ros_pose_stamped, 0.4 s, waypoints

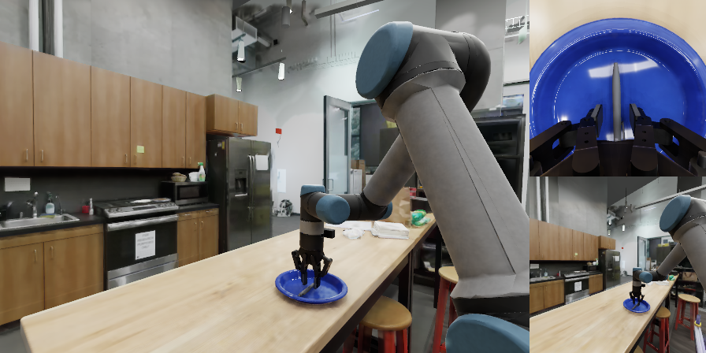R 530 -254 28, 0 0 -100, -100 0 0, 32. Camera 162 468 386, 61 -79 -4, -79 -61 2
pose: {position: {x: 0.5296, y: -0.2535, z: 0.0276}, orientation: {x: 0.706, y: -0.708, z: -0.001, w: 0.001}}
gripper: {position: 0.0322}

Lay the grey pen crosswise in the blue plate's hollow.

pose: {position: {x: 0.5299, y: -0.2527, z: 0.0555}, orientation: {x: 0.707, y: -0.708, z: -0.002, w: 0.001}}
gripper: {position: 0.0324}
